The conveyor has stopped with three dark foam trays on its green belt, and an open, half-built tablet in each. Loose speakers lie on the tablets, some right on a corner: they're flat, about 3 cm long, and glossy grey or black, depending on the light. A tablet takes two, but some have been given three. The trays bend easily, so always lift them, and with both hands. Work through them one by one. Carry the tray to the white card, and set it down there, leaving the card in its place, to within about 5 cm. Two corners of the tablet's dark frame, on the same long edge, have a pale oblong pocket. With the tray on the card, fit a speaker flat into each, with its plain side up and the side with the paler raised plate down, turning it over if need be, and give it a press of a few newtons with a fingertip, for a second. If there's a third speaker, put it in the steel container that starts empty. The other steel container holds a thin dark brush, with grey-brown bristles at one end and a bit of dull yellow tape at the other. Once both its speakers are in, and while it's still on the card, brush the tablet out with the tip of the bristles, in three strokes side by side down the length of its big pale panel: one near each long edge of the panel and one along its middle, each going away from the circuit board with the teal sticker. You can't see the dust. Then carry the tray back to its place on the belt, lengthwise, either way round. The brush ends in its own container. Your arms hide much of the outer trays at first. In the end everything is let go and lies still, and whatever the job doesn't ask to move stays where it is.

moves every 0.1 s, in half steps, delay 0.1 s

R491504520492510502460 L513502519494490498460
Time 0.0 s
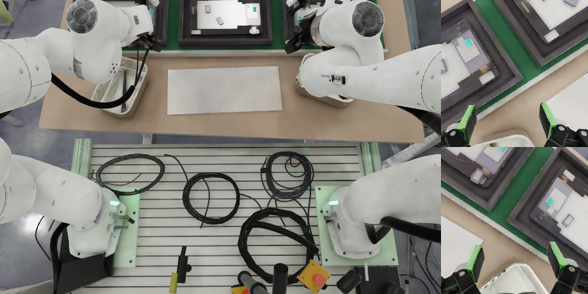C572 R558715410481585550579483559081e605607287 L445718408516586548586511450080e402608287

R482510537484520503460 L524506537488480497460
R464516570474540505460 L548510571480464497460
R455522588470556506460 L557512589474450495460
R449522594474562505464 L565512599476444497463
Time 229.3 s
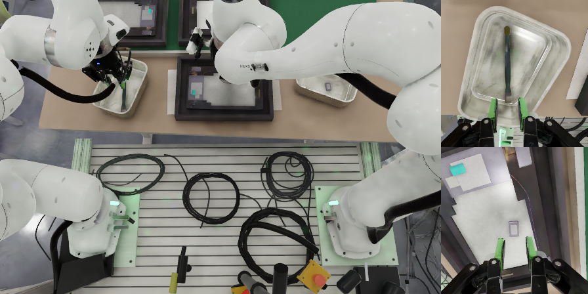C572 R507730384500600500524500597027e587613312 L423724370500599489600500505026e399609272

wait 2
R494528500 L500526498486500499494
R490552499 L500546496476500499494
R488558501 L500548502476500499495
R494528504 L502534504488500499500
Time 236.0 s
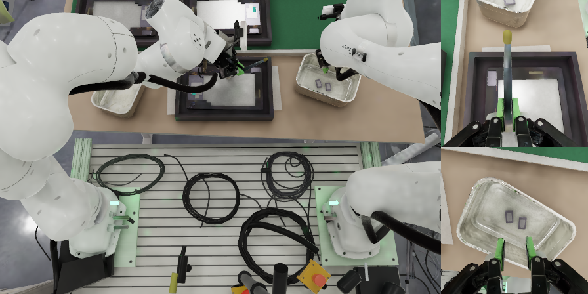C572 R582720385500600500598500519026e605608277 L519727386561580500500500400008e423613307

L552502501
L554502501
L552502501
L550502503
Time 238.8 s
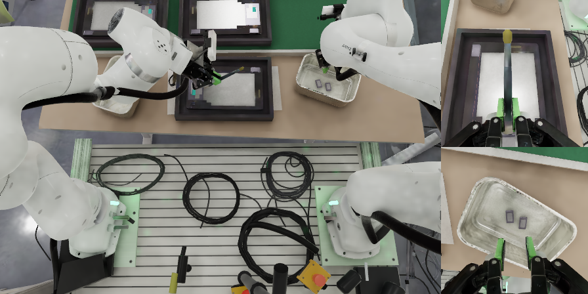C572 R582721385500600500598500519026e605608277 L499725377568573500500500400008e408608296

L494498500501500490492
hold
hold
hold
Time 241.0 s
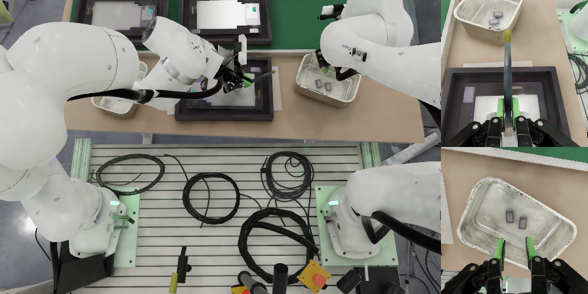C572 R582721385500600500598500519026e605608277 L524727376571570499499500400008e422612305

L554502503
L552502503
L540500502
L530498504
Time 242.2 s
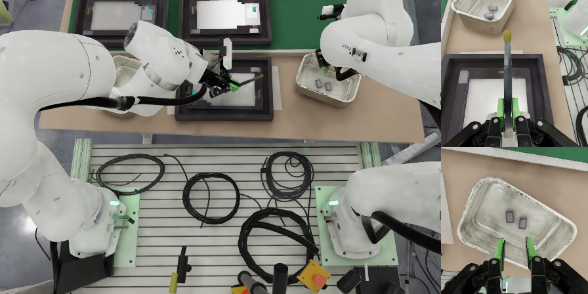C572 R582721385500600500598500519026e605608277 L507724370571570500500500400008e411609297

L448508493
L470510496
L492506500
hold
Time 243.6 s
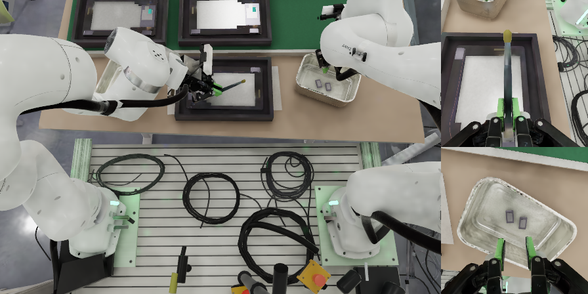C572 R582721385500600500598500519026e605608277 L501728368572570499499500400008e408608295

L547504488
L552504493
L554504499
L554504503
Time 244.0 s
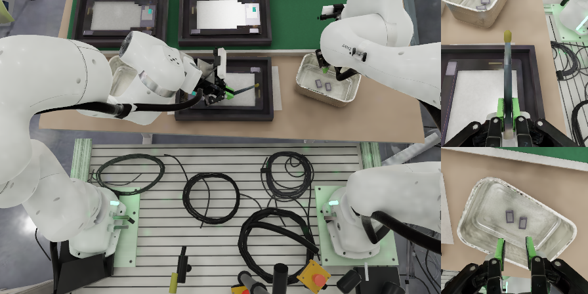C572 R582721385500600500598500519026e605608277 L511728367572570499499500400008e413609297

L554504501
L554502499
L554502501
L554502501
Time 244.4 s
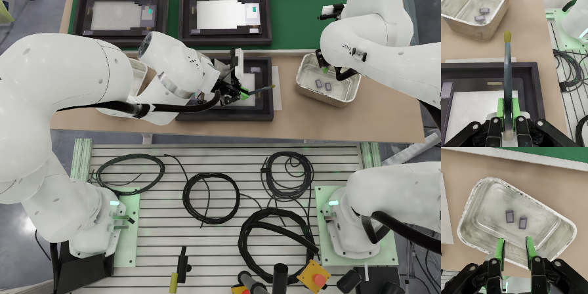C572 R582721385500600500598500519026e605608277 L522728366571570499499500400008e419611300

L552504501
L552502501
L552502501
L544502500
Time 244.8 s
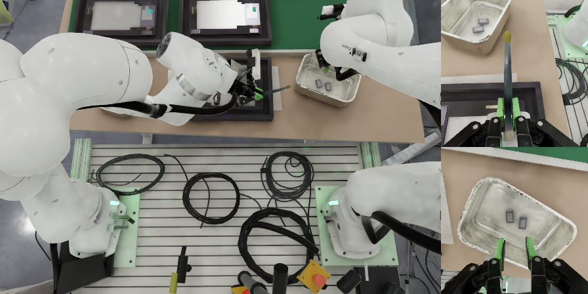C572 R582721385500600500598500519026e605608277 L533728366572570499499500400008e425613303

L534502500
L518492501
L510484501
L502484500
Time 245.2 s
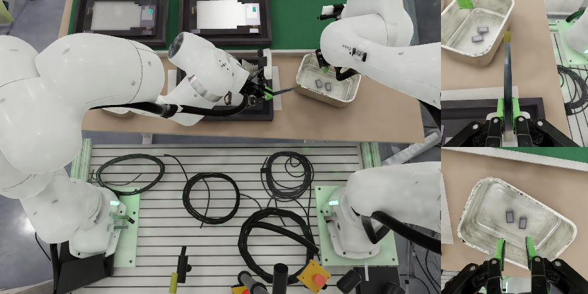C572 R582721385500600500598500519026e605608277 L538727367572570500499500400008e428614304

L500488498
L498496498
hold
hold
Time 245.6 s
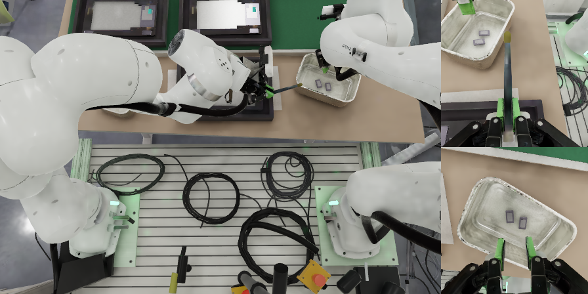C572 R582721385500600500598500519026e605608277 L538726367572570500499500400008e427614303

hold
hold
L492482500
L486464499498498502492
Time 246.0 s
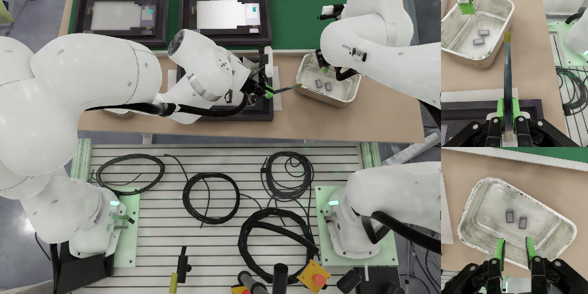C572 R582721385500600500598500519026e605608277 L538725366571570500500500400008e425613302

L442460501485484511492
L402472501475468521492
L374482501473462525492
L376478500475462525492
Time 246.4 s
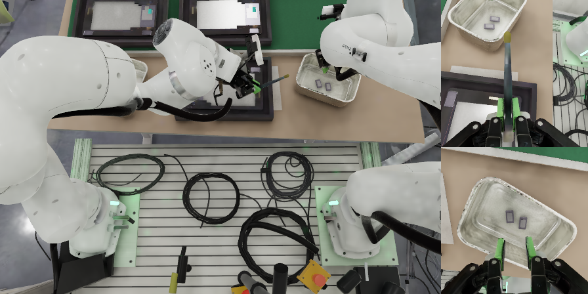C572 R582721385500600500598500519026e605608277 L521718367563578503520487403008e413609295

L374484499477460525492
L374482501477458525492
L376482500479458523492
L376482500481458523492
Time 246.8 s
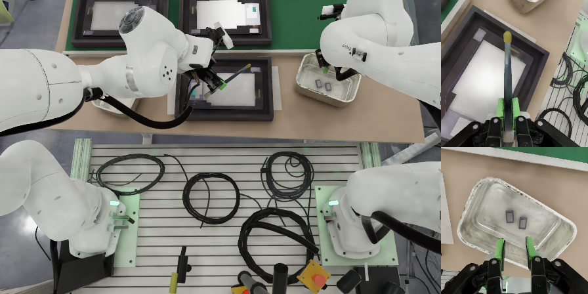C572 R582721385500600500598500519026e605608277 L495714368548588505552477418008e398608283

L376492502485454523492
L376502500485454523492
L378516502487454521492
L378522504489454521492
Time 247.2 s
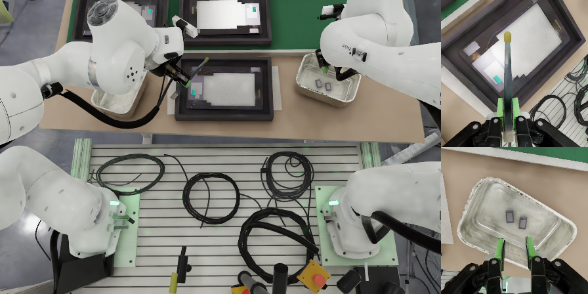C572 R582721385500600500598500519026e605608277 L469714369531595508580479443008e392610268

L378524502493452522492
L378524500493452520492
L378522502497452520492
L378524502497452520492
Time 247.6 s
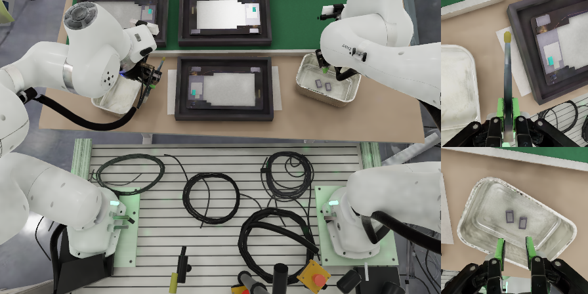C572 R582721385500600500598500519026e605608277 L443720369514598512597489477008e395613258

L388530502501454520492
L396538501501456518492
L440570501501476510492
L478596501500494502492
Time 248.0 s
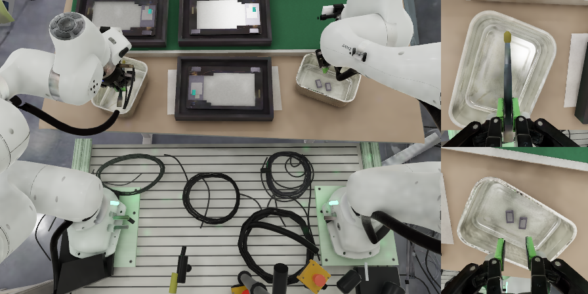C572 R582721385500600500598500519026e605608277 L423728369498599514600501505008e400613257

L502584504
L502552506
L500516504
L498512500
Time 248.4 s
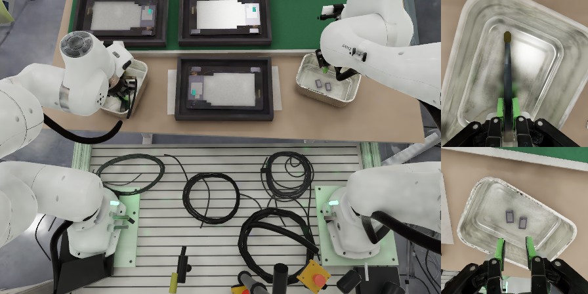C572 R582721385500600500598500519026e605608277 L423741369499599513600500505008e402610266

L500508502
L500504500
hold
hold
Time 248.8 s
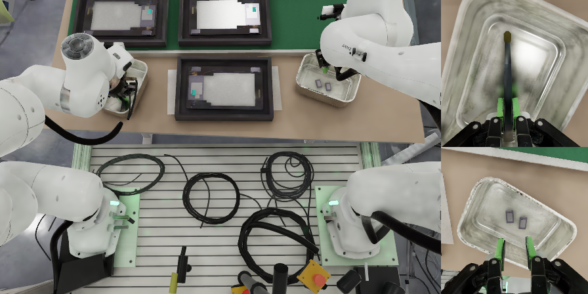C572 R582721385500600500598500519026e605608276 L423741370499599514600500505008e403610267

R476500497506504500500 L498498500500500500516
R450502493512508501500 L498494500500500500516
R409506483524514501500 L500450500500500500516
R389508476532518502500 L500408500500500500508
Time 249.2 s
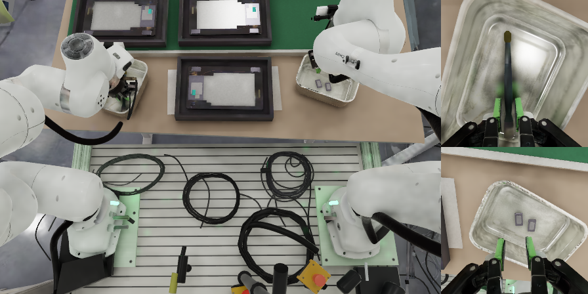C572 R572721384500600508599499514026e604609273 L423739370499599514600500505024e402611263

R377510474536520502500 L528402503508502500500
R379512476534520504500 L556432505516504501500
R401522485520514503500 L597478515528504499500
R421532488510506501500 L615492522534506500500
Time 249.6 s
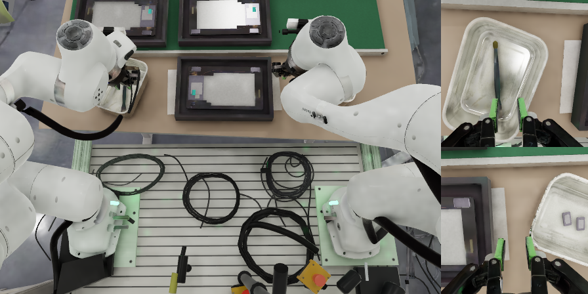C572 R547724378500595530600500501026e600610268 L434723372499597526600500503024e401615253

R450530499 L623506522538506500500
R464520500 L621508526538504500500
R488508499 L599516525526502501500
R496500502 L581526520512500501500
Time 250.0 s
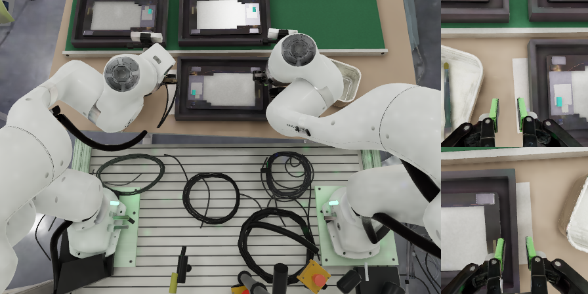C572 R539728377500595531600500500026e596609273 L458725376501587549600500498024e409614256

L553522517
L537518512
L514508505
L506502502
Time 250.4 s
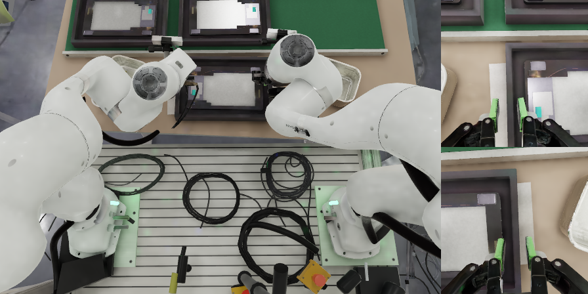C572 R539728378500595531600500500026e596609273 L467728378501587550600500499024e417613262

hold
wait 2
Le479490521
Le458482540
Le443478555
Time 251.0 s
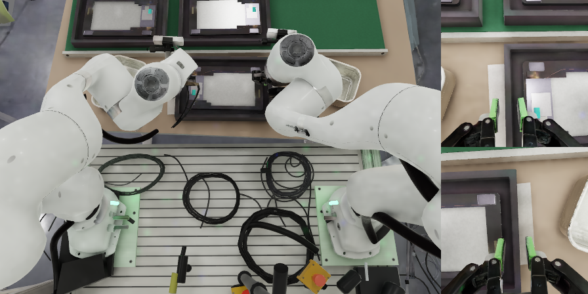C572 R539728378500595531600500500026e596609273 L466728378501586550600500499024e414612265

Le445482555
Le439486551
L500504496
L498508500
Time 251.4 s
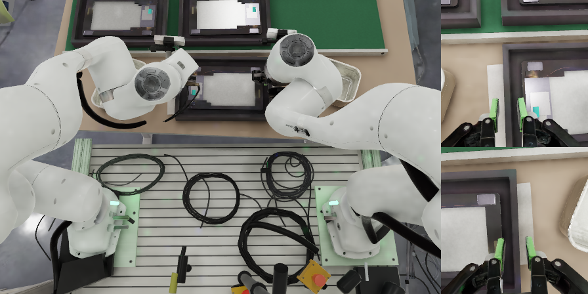C572 R539728378500595531600500500026e596609273 L467728378501587550600500498024e406609272

L496504504
hold
hold
L498502502
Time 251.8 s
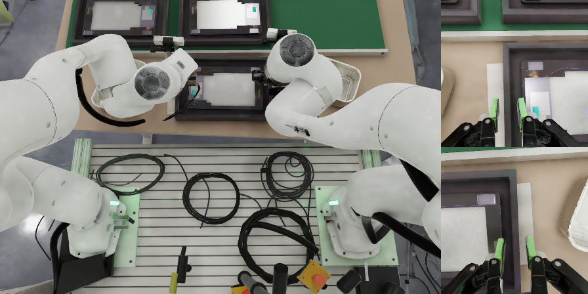C572 R539728378500595531600500500026e596609273 L467728378501587550600500499024e405609274

hold
hold
hold
hold
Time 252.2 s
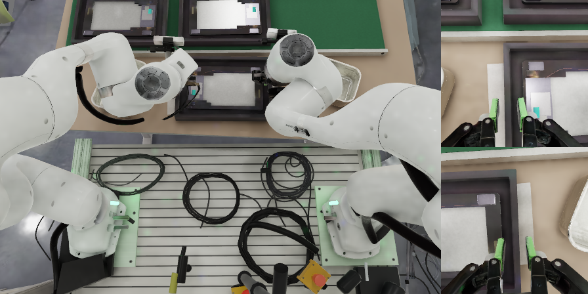C572 R539728378500595531600500500026e595609273 L467728378501587550600500499024e404608275

hold
hold
R500516500 L500514500
R500526500 L500526500
R500530502 L502532500
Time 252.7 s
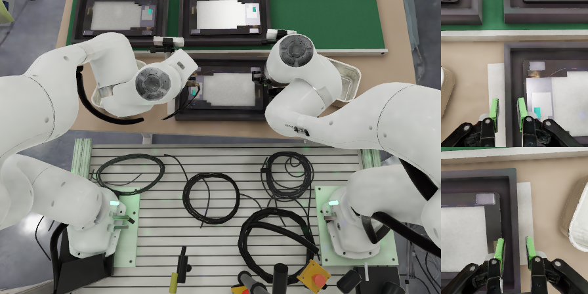C572 R539731378500595531600500500026e595609274 L467731378500587550600500499024e405608276

R502522502 L502522502
R500516500 L500514500
R500516500 L500514500
R500514500 L500516500
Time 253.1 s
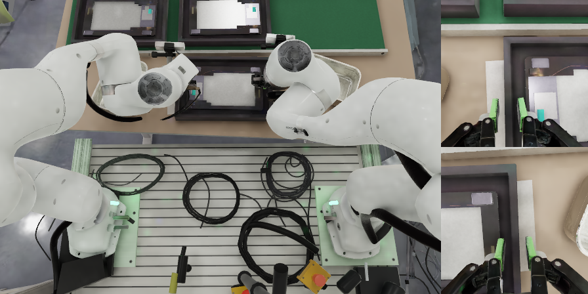C572 R539735378500595531600500500026e593609278 L466735378500587550600500499024e408608280

R500514500 L502516500
R500514500 L502514500
R500510500 L502508500
R502504502
